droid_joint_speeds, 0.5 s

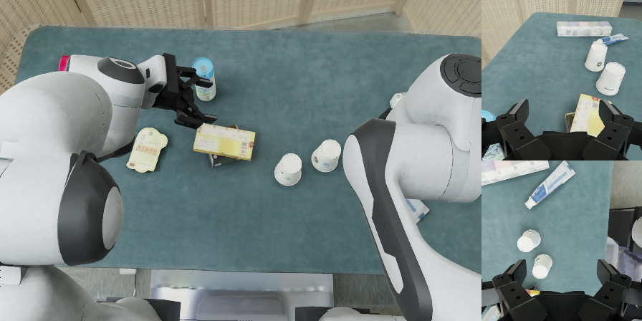R joints -1 -41 -1 -153 0 112 44, 329 -257 327, 0 1 -100, -100 1 0, 85. L joints -10 11 9 -134 -77 122 92, 517 85 180, 15 -81 -57, -98 -18 1, 85. Camera 51 -1 1100, 33 1 -94, 5 -100 1

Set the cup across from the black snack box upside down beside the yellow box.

[0.00, 0.00, 0.00, 0.00, 0.00, 0.00, 0.00, 0.00, -0.12, -0.06, -0.11, -0.04, 0.12, 0.06, -0.06, 0.00]
